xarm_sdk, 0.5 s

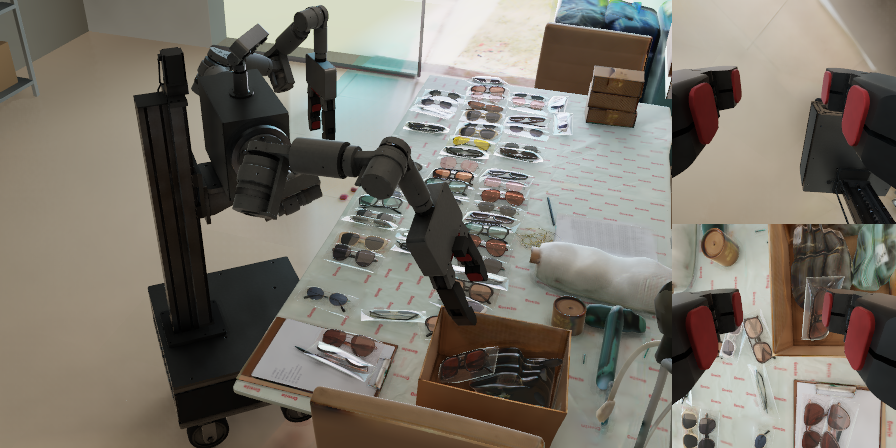R 397 -780 234, 44 -6 -89, -62 -74 -26, 106. L 460 434 44, 0 0 -100, 2 -100 0, 106. Base. Head -40 40. Camera -343 -1895 1324, 29 77 -56, 94 -35 0
right.set_servo_cartesian([396.8, -780.2, 234.4, -163.7, -21.4, -46.4])
right.set_gripper_position(850)
left.set_servo_cartesian([460.2, 434.4, 43.9, -180.0, 0.0, 1.1])
left.set_gripper_position(850)
base.move(0.0, 0.0, 0.0)
head.move(-40.0, 40.0)

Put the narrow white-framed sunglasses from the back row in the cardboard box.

right.set_servo_cartesian([418.8, -763.2, 231.2, -166.6, -17.4, -51.0])
left.set_servo_cartesian([460.1, 434.4, 43.7, -179.9, 0.1, 1.0])
head.move(-39.9, 39.9)
